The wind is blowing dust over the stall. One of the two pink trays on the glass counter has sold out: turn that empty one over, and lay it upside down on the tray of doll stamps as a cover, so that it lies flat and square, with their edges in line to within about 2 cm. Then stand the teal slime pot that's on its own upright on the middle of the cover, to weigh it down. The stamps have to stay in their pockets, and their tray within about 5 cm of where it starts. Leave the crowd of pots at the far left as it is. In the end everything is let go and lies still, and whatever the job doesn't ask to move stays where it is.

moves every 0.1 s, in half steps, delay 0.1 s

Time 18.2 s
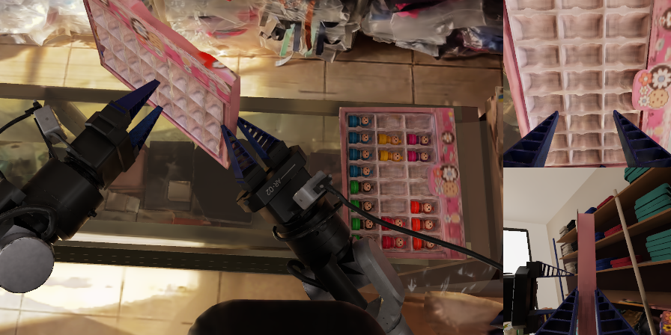C574 R486653306443450565566519572020e565698204 L461659319552517584513402511071e377611228

L495502493
L495500493
L495500493
Re509498505 L495500493
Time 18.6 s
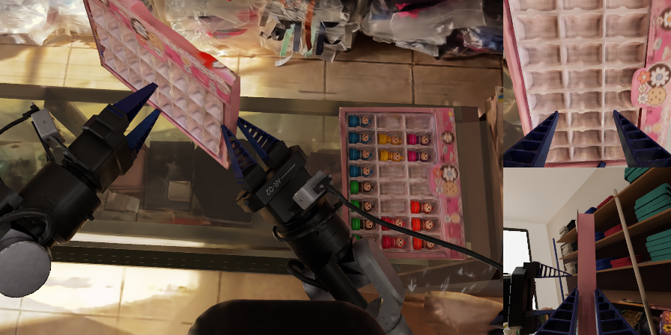C574 R486653306443450565566519572020e565698204 L460659318552517584513402511071e376611227

Re509498505 L497500493
L495500493
L495500493
L497502495
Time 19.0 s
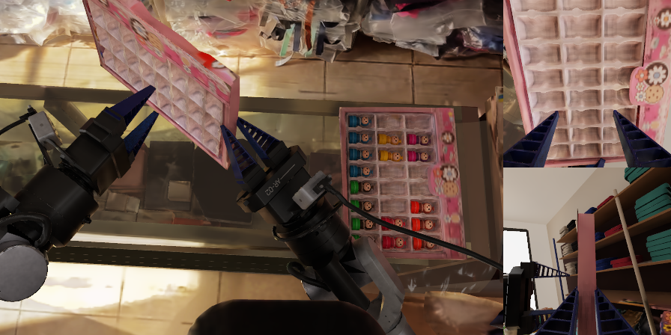C574 R486653306443450565566519572020e566698205 L459659317552517584513402511071e376611225

hold
hold
hold
hold
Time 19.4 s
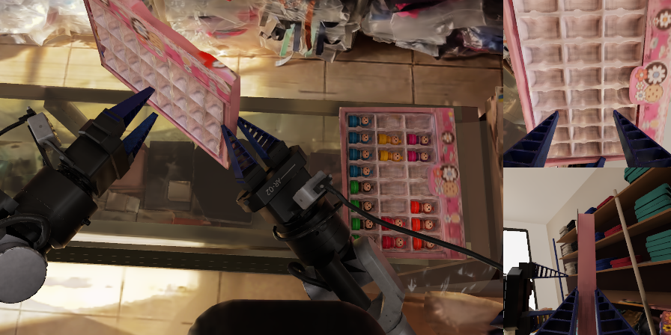C574 R486653306443450565567519572020e566698205 L459659316552517584513402512071e375611224

hold
hold
R530500490507504491490
R557500482514508484490
